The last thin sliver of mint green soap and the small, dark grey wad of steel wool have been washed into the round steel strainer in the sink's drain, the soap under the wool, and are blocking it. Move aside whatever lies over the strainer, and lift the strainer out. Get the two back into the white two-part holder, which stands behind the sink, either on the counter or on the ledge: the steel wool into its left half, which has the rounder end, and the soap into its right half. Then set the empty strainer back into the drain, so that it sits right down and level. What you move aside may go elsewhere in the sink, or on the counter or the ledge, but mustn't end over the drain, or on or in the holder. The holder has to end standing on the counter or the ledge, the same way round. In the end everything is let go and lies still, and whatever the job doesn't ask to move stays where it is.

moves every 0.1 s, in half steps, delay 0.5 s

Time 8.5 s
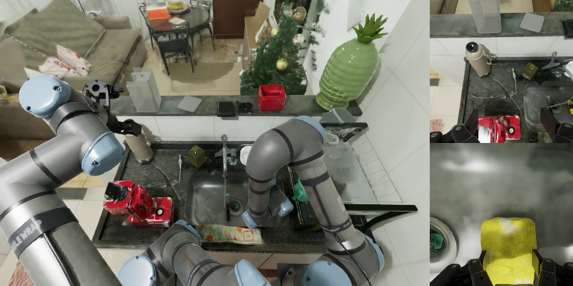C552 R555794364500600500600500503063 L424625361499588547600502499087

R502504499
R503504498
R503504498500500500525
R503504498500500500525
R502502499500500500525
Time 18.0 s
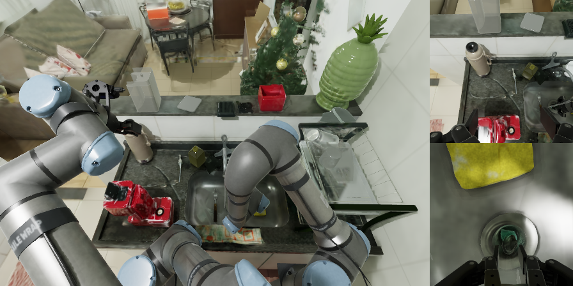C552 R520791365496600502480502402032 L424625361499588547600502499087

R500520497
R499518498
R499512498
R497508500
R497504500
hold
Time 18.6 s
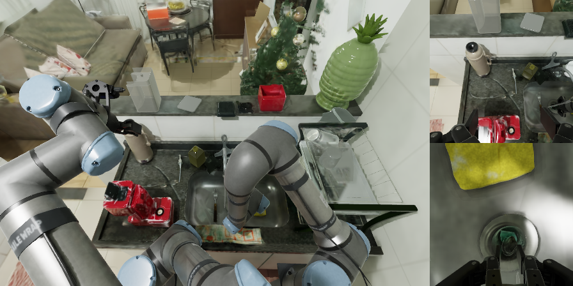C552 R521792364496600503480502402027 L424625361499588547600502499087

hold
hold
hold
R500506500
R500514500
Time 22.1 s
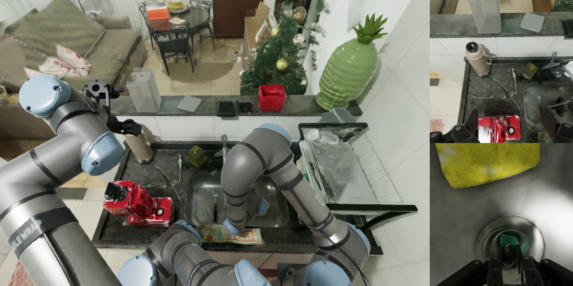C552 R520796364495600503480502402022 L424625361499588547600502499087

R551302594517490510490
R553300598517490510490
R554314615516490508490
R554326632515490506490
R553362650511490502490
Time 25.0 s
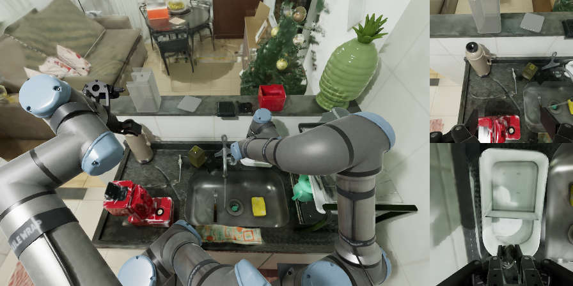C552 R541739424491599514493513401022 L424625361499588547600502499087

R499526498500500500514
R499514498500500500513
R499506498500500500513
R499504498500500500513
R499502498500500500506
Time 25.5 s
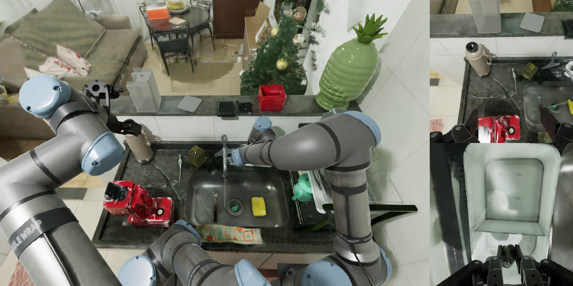C552 R543750424491599514493513401022 L424625361499588547600502499087

hold
hold
hold
hold
hold
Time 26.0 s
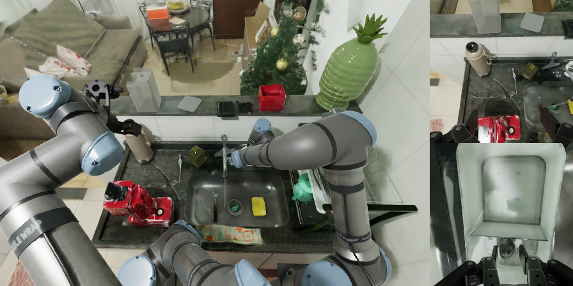C552 R543753424491599514493513401035 L424625361499588547600502499087

R501466502
R501436502
R500402487
R500380473
R497408420506500498500
R494444369508500497500
R490488327511498494500
R486520301512498493500
R473562300512498493500
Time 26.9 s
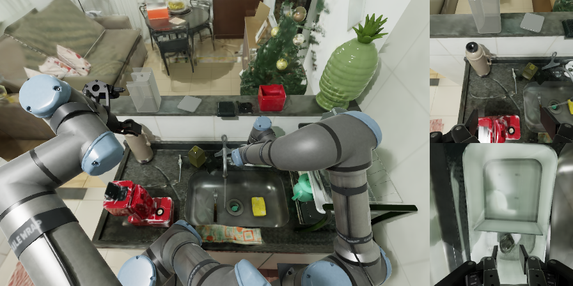C552 R543747423492599514493513401034 L424625361499588547600502499087

R462594309512498493500
R444632342511498492500
R431660372508498491500
R422682399508498491500
R414696419507498492500
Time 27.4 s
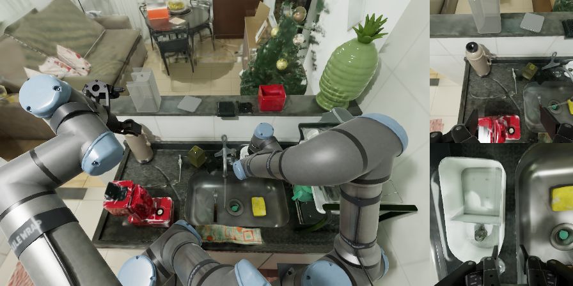C552 R541740404494598517494517402034 L424625361499588547600502499087

R420696437505498494500
R427694450505498494500
R446674465
R463656478
R479612486
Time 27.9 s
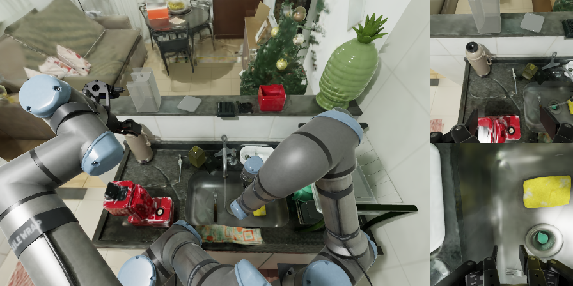C552 R532761381498597523495523403034 L424625361499588547600502499087

R490574493
R495542496
R497520500
R498510501
R498504501
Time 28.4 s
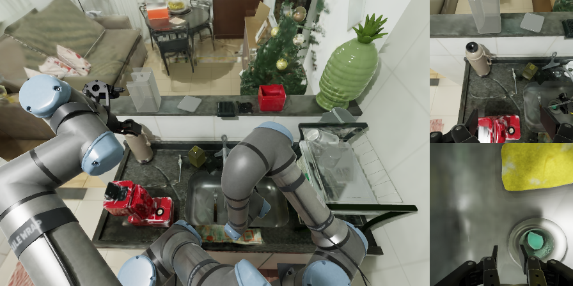C552 R523788374500597525497525403034 L424625361499588547600502499087

hold
hold
hold
hold
R502504499
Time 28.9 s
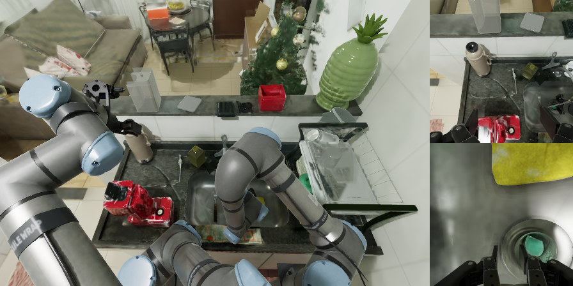C552 R522795373501597525497525403034 L424625361499588547600502499087

R500510497
R500514497
R500518497
R502516499
R500514500
R500510500
R500508500
R500504500
hold
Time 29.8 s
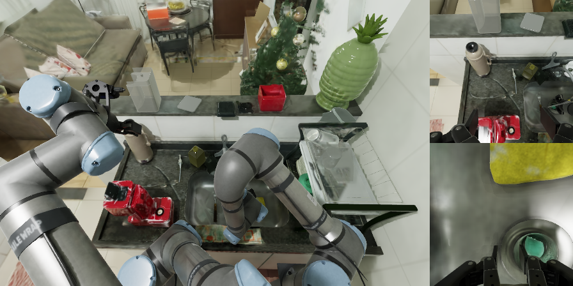C552 R522797373501597525497525403034 L424625361499588547600502499087

hold
hold
hold
hold
R502500499500500500484
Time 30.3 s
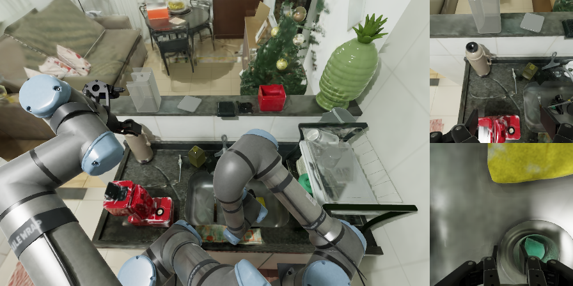C552 R522798373501597525497525403034 L424625361499588547600502499087

R500500500500500500484
R500500500500500500484
hold
R500500497497500500491
R500500497497500500491
R503476498499500498491
R503450498
R511420502502498496490
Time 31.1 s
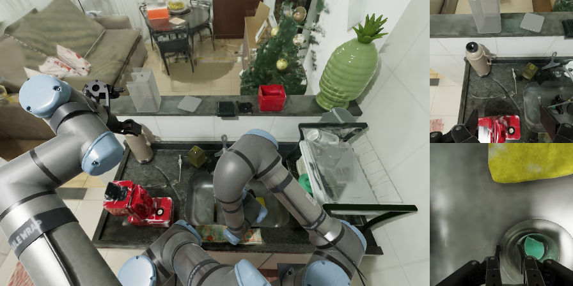C552 R522798373500597526497526403027 L424625361499588547600502499087

R518398507504496495490
R540374513509492488490
R560354520513488480490
R579338526516486475490
R590328527518484471490
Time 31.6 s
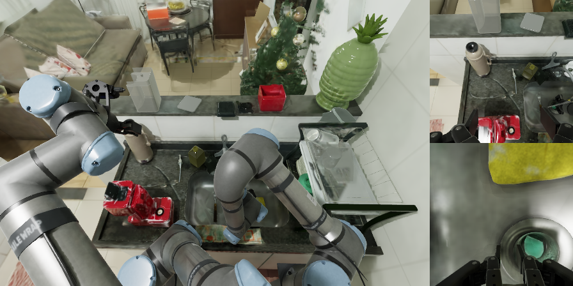C552 R522796373501597525497525403026 L424625361499588547600502499087

R597324530520484470490
R602322529522482469490
R604322535520482467490
R604322539522482466490
R604334559522482466490
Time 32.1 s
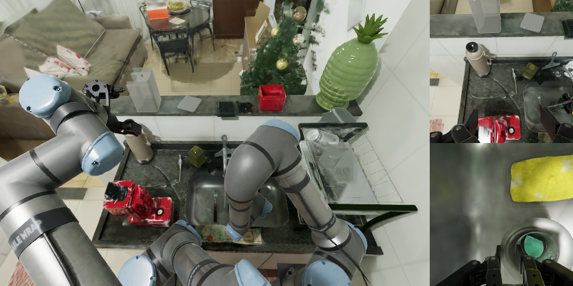C552 R528777375507595530504530405025 L424625361499588547600502499087

R603344578524480465490
R596370601525480466490
R589394618523480468490
R578422637523482470490
R568446651522484473490
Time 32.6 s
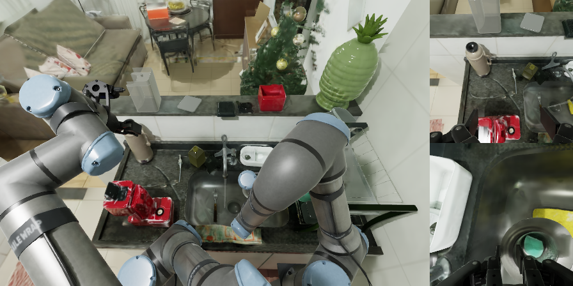C552 R543751380519589541518538409025 L424625361499588547600502499087

R562470659522484473490
R555486664521486474490
R552494666519486476490
R549500668520486477490
R545502656519486478490
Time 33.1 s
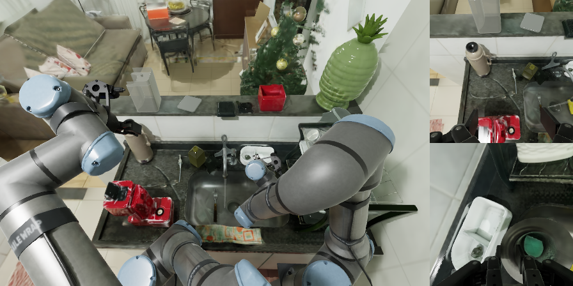C552 R555733393527580553532544416025 L424625361499588547600502499087

R541504644517488480490
R531502604512492486490
R522502569508494491490
R513500538504498495490
R507500520
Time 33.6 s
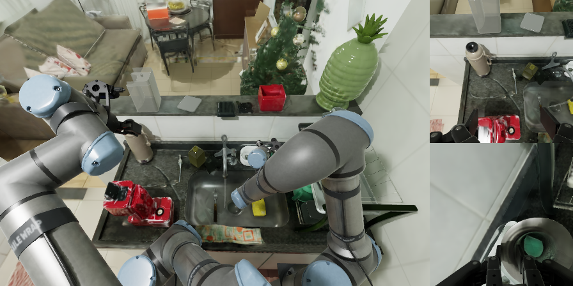C552 R564730420533569564546548425025 L424625361499588547600502499087

R504500509
R504500505
hold
hold
hold
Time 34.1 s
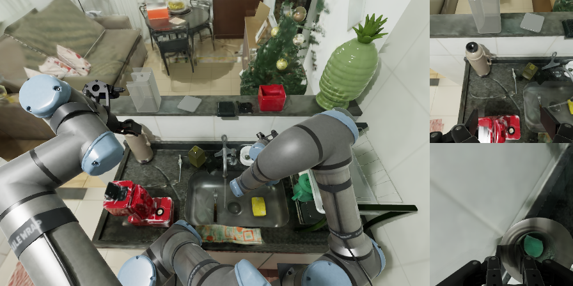C552 R568730435535563570553549430025 L424625361499588547600502499087

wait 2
R491508494511500492490
R484518492520502483490
R476524488529502476490
R472528486534502469490
R474524485536502468490
R474520485536502468490
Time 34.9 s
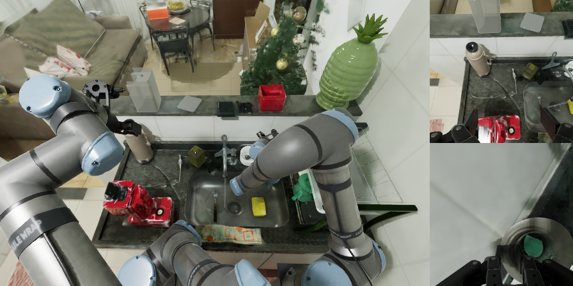C552 R569730436535562570553548430025 L424625361499588547600502499087

R477516482533502470490
R480512483528500471490
R482508483525500474490
R484506485523500478490
R486502485520500480490
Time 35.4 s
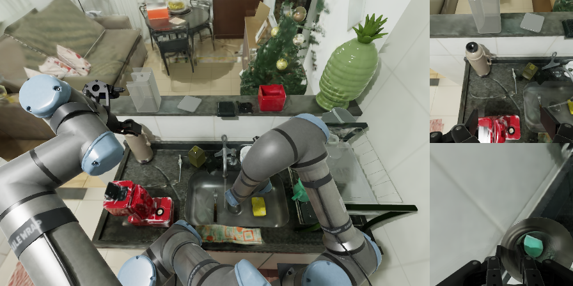C552 R566733435543547577558551437025 L424625361499588547600502499087

R488502487518500481490
R489500488518500481490
R489498488517502482490
R490498490518502484490
R490498490518502484490
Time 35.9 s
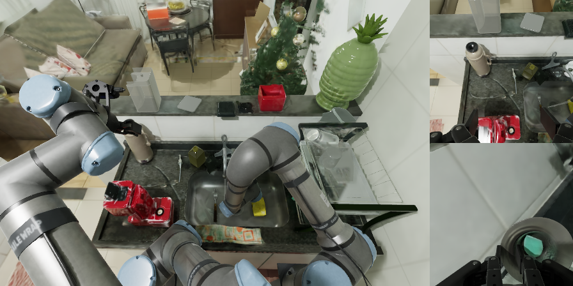C552 R563735432548528583566551444025 L424625361499588547600502499087

R492498489516502485490
R492498489516500485490
R492496489516500485490
R492496489516500485490
R492496489516500485490
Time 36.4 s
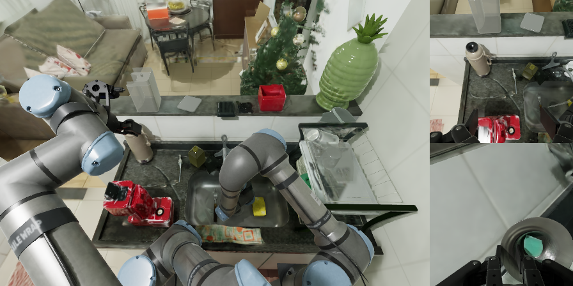C552 R561735431551516585570549449025 L424625361499588547600502499087

R492496489518502487490
R494498492513502490490
R495500494510502493490
R498500497505500496490
hold
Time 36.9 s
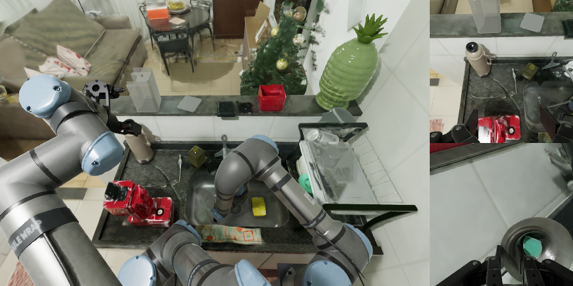C552 R560734429552504585574548453025 L424625361499588547600502499087

hold
hold
hold
R500478500
R503456500
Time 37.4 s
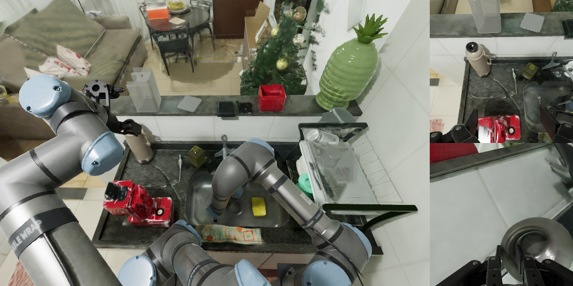C552 R559734428552496585576547455025 L424625361499588547600502499087

R514432502500500503490
R524412505499502506490
R553392510497502512490
R579376516494504519490
R587392482486506531490
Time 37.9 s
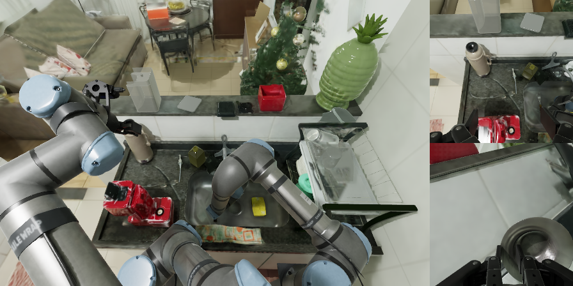C552 R559733428552496585576547456025 L424625361499588547600502499087

R588416447479508538490
R554472402473510540490
R522522369470510537490
R492562346468510534490
R474584332467510530490
